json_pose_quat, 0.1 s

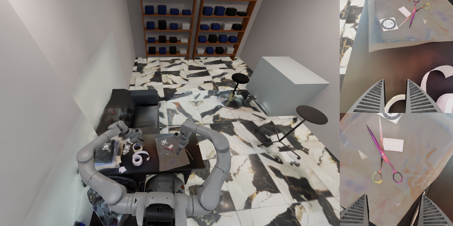R 484 -148 87, 2 3 -100, 78 -63 -1, 97. L 550 219 90, 8 -46 -88, -99 -13 -2, 42. Camera -118 -26 1244, 68 -1 -73, 2 -100 3
{"right": {"position": [0.484, -0.148, 0.087], "rotation": [0.010, -0.902, -0.432, -0.013], "gripper": 0.097}, "left": {"position": [0.550, 0.219, 0.090], "rotation": [0.153, 0.728, -0.642, 0.187], "gripper": 0.042}}

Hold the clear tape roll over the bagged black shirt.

{"right": {"position": [0.491, -0.129, 0.089], "rotation": [0.007, -0.903, -0.429, -0.013]}, "left": {"position": [0.555, 0.253, 0.090], "rotation": [0.169, 0.734, -0.625, 0.206], "gripper": 0.045}}
